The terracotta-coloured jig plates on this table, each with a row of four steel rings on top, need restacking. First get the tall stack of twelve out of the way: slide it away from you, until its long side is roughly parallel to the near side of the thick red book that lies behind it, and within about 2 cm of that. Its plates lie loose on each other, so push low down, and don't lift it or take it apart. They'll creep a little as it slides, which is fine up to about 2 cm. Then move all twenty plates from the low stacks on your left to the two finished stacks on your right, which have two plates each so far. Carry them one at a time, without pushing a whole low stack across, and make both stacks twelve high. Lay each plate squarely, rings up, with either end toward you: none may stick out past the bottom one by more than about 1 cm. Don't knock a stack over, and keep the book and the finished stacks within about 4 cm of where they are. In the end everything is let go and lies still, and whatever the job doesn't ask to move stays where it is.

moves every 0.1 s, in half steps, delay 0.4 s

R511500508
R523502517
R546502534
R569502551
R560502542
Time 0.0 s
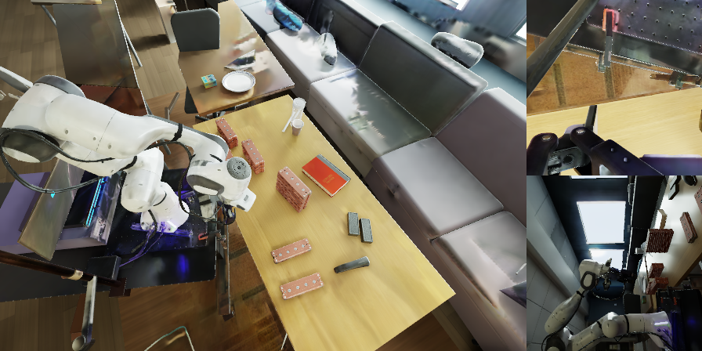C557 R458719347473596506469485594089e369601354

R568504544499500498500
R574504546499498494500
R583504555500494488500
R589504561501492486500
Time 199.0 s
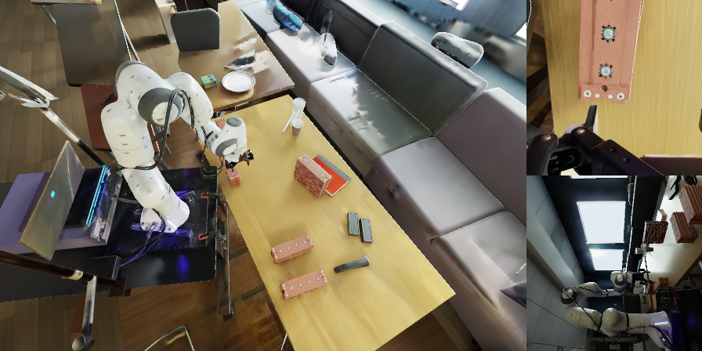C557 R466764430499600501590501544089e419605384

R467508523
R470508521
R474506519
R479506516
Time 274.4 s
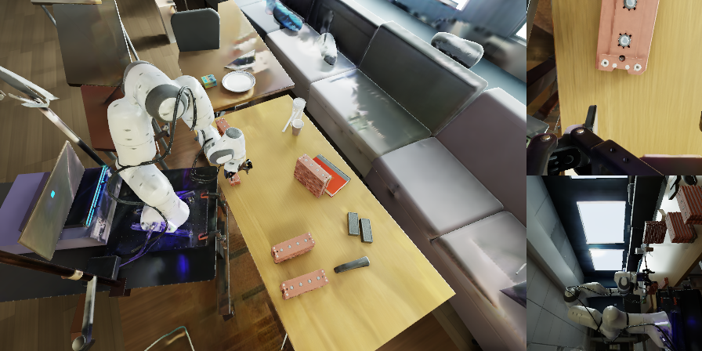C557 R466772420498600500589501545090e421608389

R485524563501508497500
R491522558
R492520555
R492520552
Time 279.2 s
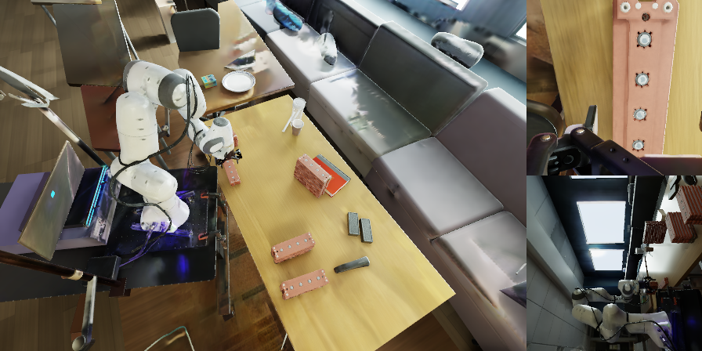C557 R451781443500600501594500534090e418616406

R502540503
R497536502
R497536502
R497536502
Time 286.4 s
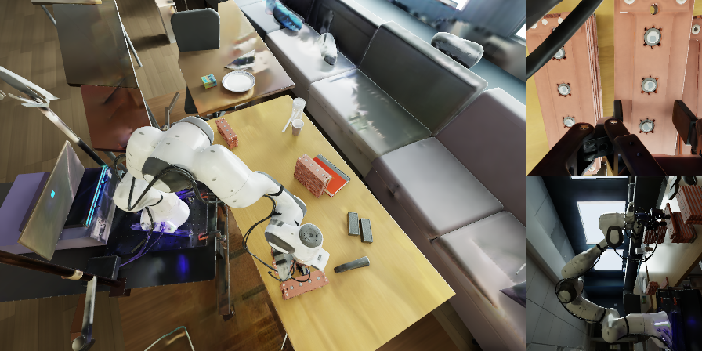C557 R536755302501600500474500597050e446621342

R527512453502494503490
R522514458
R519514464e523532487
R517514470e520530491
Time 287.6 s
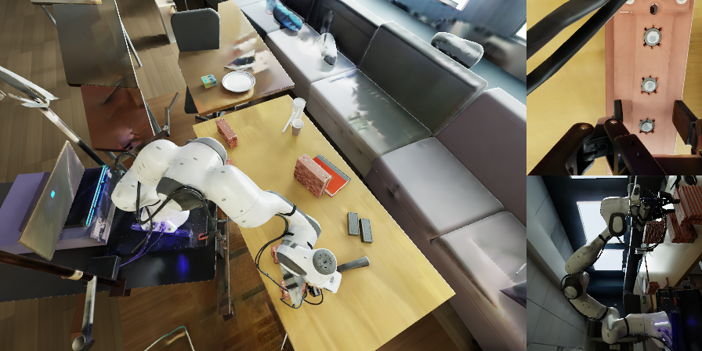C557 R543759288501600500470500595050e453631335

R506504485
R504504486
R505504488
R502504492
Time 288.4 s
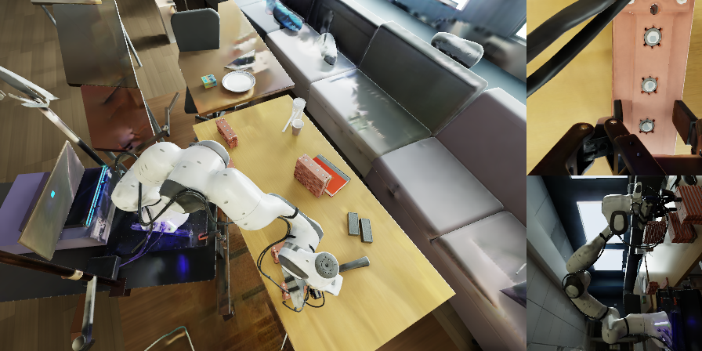C557 R544760286500600501469499595050e454633335

R499504498
R499502498
R499500498
R499500498497502499523
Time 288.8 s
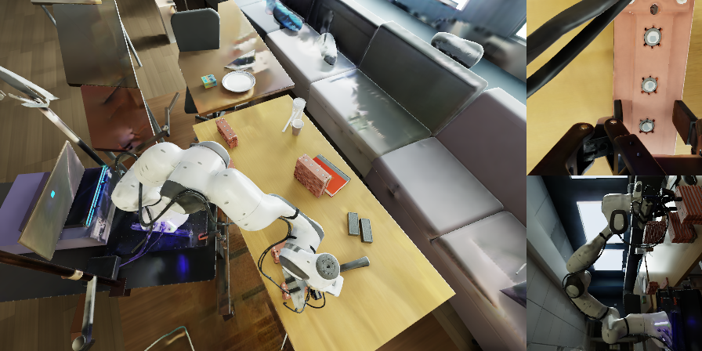C557 R544760286499600501469499595050e454633334

R499500498497502499523
R499500498497502499523
R500500500497500499516
R502498503499500498506
R503496505
R503496505
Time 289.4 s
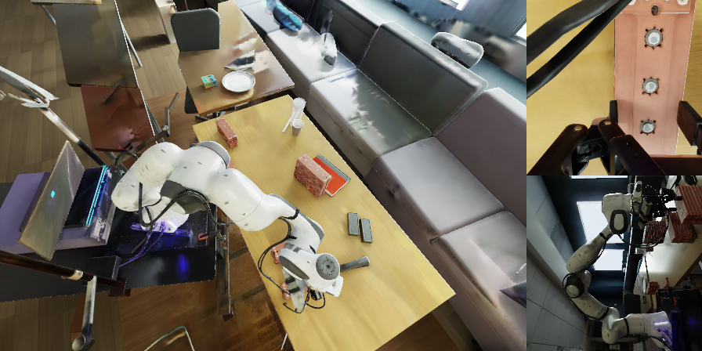C557 R544760285499600501469499595066e454633334

R501498506
R498498505
R497498504
R497498502
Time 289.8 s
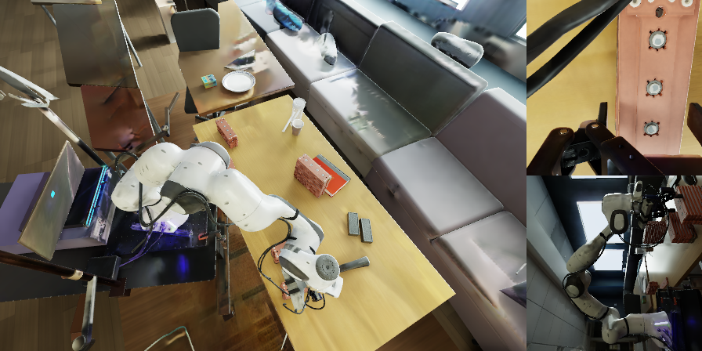C557 R544760285500600500469500595073e455634334

R495498503
R492490511500502500517
R488480520500502500517
R478474547500500500514
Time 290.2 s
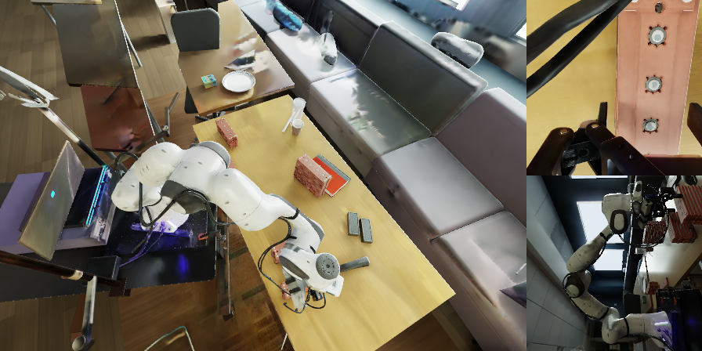C557 R545760285500600500469500595073e455633335

R468470570500500500505
R457474591499496503500
R449480597499492503500
R446484596499488503500
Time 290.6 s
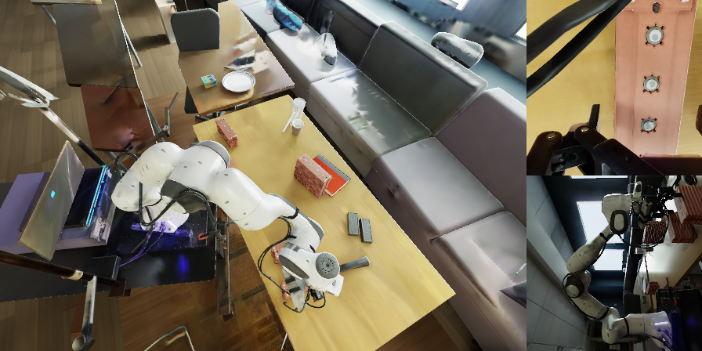C557 R545760287500600500469500595090e454632336

R440488590497484504500
R438490587496482505500
R439492584496480505500
R442492585495478503500
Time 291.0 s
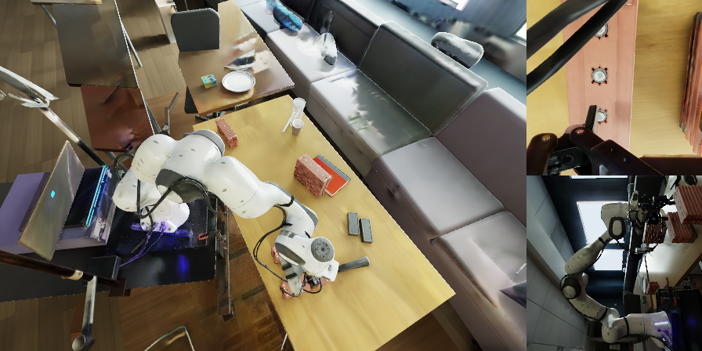C557 R541758301500600501465499594090e451626341

R442494585495476503500
R443494582495476503500
R443494582495474503500
R443494582495472503500
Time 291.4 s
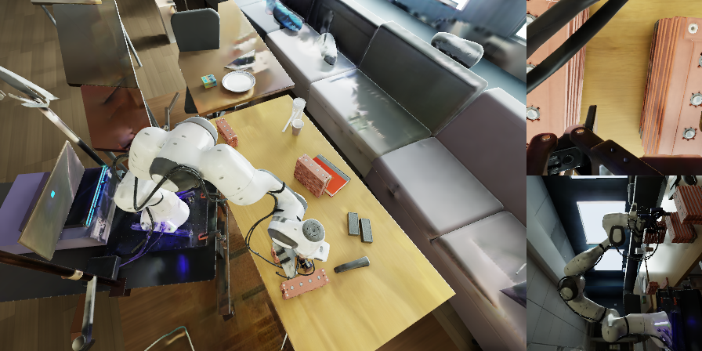C557 R535759312498600500457499590090e448621345

R444496579497472502500
R444496579497470502500
R444496577495468503500
R446496576495466503500
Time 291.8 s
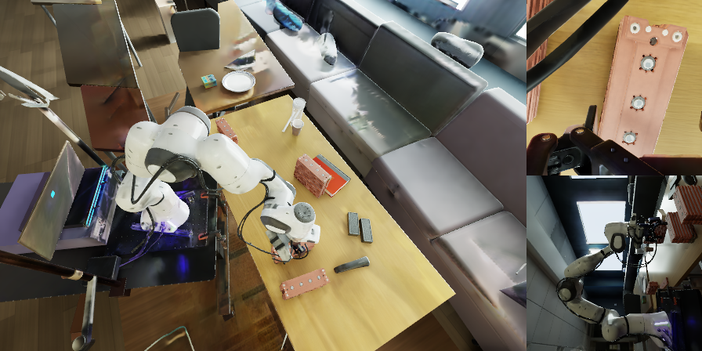C557 R527760328496600498445499583090e444617351

R446496576495464503500
R447498578495464503500
R448498575495464503500
R448498575494462501500
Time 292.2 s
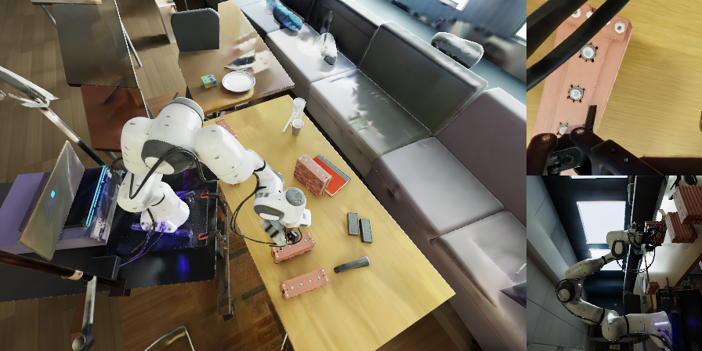C557 R520762341495600496433499575090e441614355

R448498575494462501500
R449500572494462501500
R449500572494464501500
R449500572496464500500
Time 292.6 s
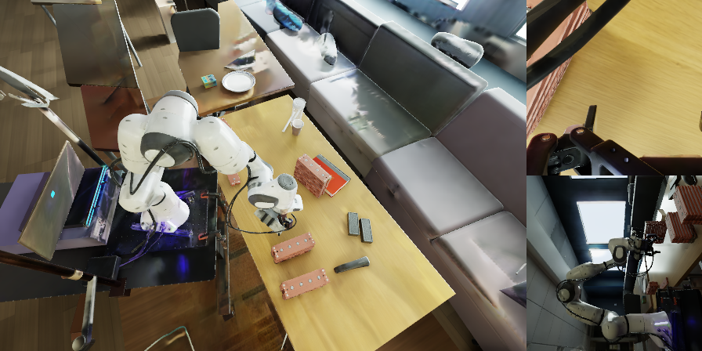C557 R513764354493600493422499562090e439612359

R450500571496466500500
R451500573493466499500
R451500573493466499500
R451500573493466499500
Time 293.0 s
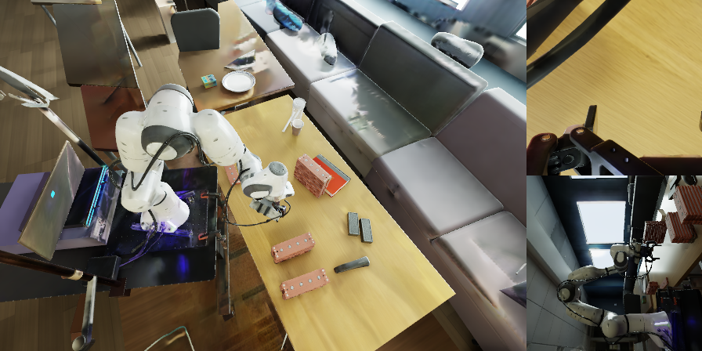C557 R505766366494599490411499546090e437611363

R451502573495466498500
R451502573494466497500
R453502572494468497500
R453502572494470497500
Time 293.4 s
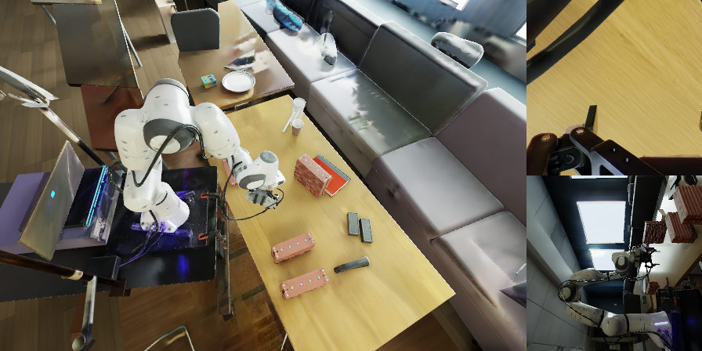C557 R497768379494599487404498529090e435610368

R453502572495470498500
R455504571495470498500
R455506571494470497500
R456510573494470497500
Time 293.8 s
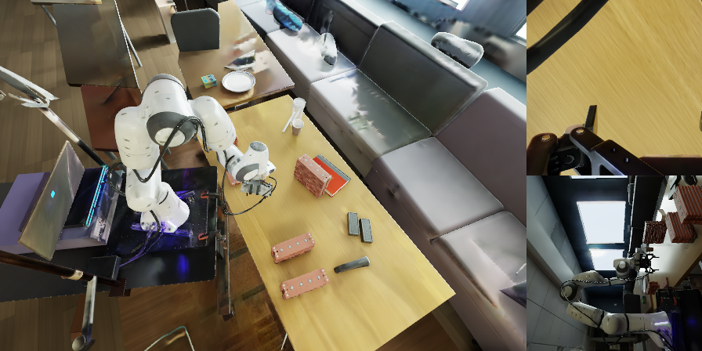C557 R489770391497599484401499511090e434610373

R456512573494472497500
R455516575495474498500
R456518573495474498500
R457520572495476498500
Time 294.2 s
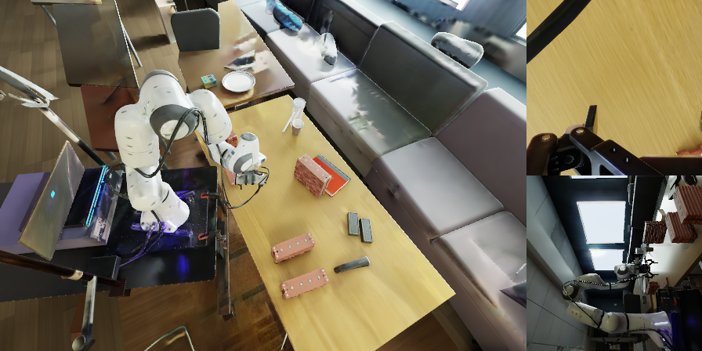C557 R481772402500598481400499495090e432610378

R458522573495478496500
R462522576495478496500
R463522578495480496500
R464524579495482496500
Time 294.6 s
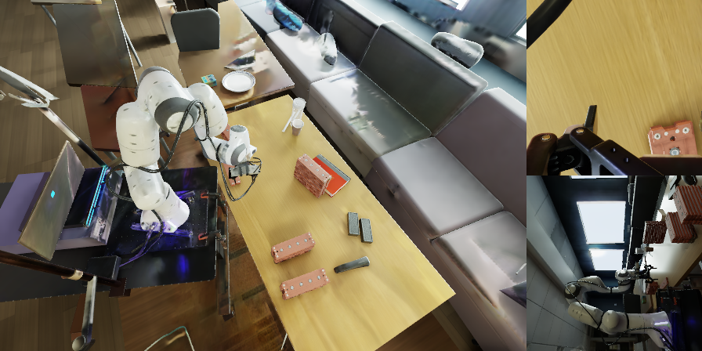C557 R471774414503598480402499481090e431611384

R465524577495484496500
R468524570494486497500
R482520554494490497500
R489518543494496497500
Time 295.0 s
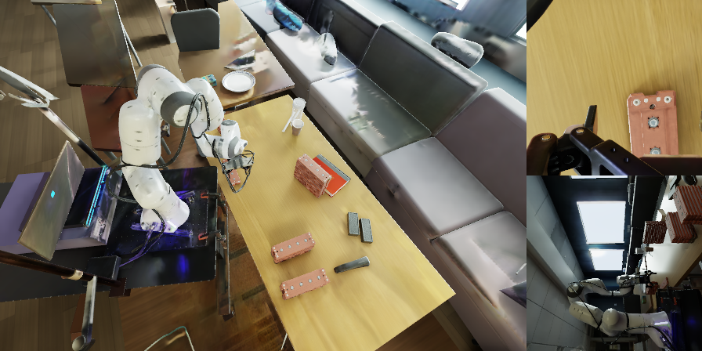C557 R463776425506598479404499470090e429613391

R494514535494498497500
R497514531495500496500
R498512529495500496500
R500510525494500497500
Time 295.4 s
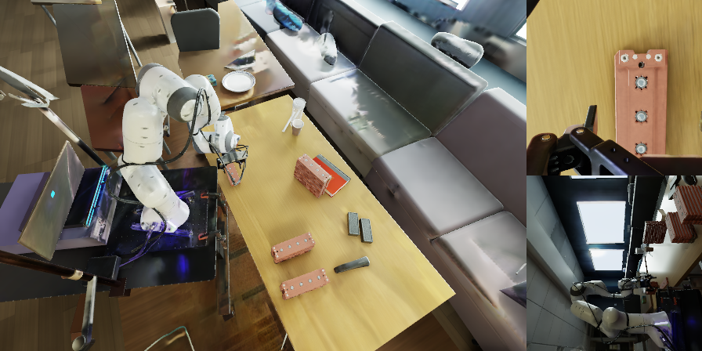C557 R456779434507598480406499465090e429615396

R501508522494500497500
R504508519493500495500
R503508517495502496500
R503510517495502496500
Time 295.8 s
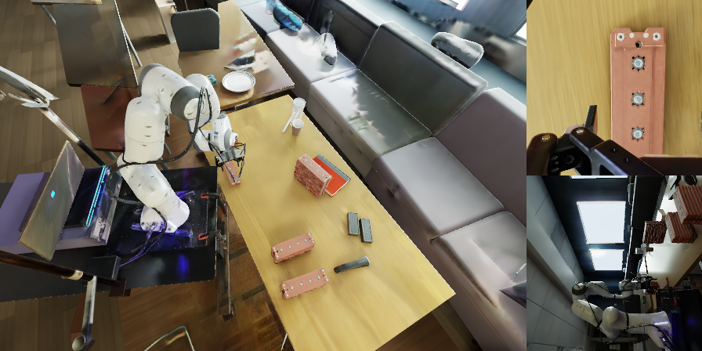C557 R453781439507598480407499464090e429617399

R504508516495500496500
R507506512495500496500
R510504510495500496500
R513504507495500496500
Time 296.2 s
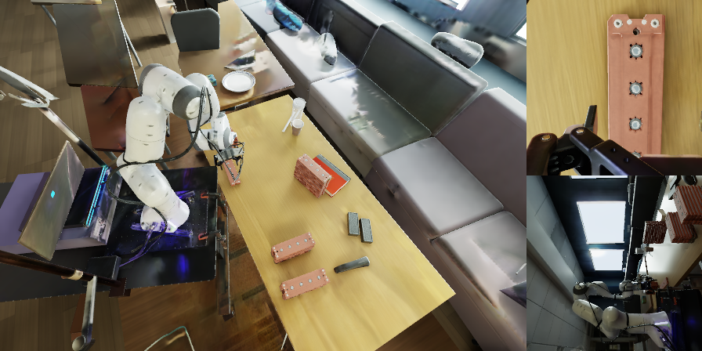C557 R451782441507598480407499464090e429618400

R515502506495500496500
R514502504495500496500
R514502504495500496500
R513502502495500496500
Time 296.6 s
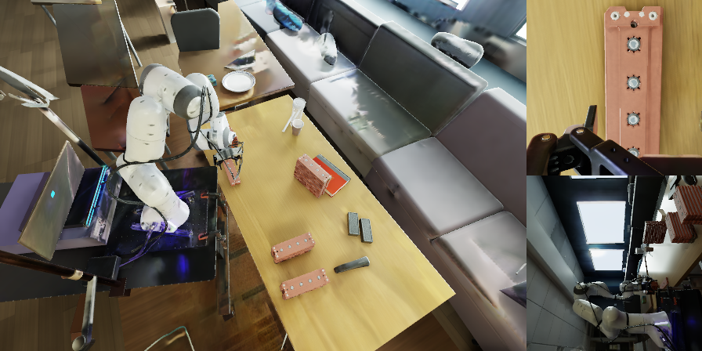C557 R450783442507598480407499464090e429618402

R508502502
R504500503
hold
hold
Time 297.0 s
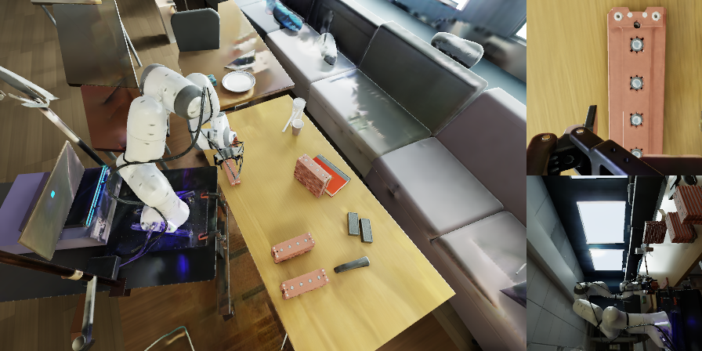C557 R451783442508597478406500465090e429619402

hold
hold
hold
R500518496
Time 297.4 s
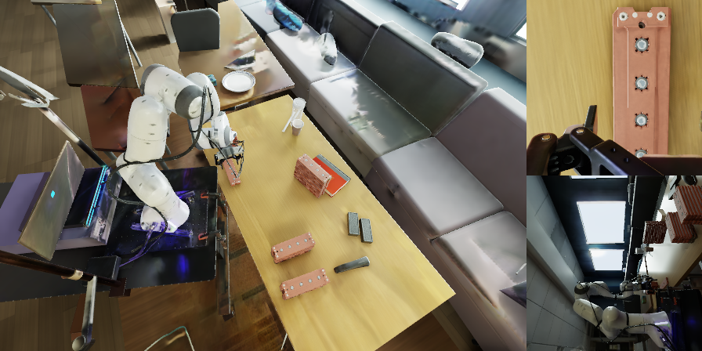C557 R452783443509597478407500465090e429619403

R502536492500496500500
R502554492
R503564496
R502558503
R500500500500500500500
R500500500
